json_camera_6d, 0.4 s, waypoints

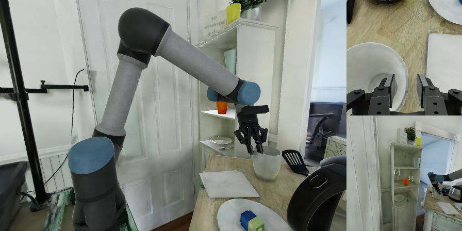R 323 135 551, 6 94 -33, -100 5 -3, 26. Camera 434, -4 -98 -18
{"arm": {"position": [0.323, 0.135, 0.551], "rotation": [0.007, -0.332, -0.943, -0.998, 0.053, -0.026], "gripper": 0.026}}

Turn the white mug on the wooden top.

{"arm": {"position": [0.322, 0.142, 0.548], "rotation": [0.010, -0.334, -0.943, -0.999, 0.048, -0.027], "gripper": 0.026}}
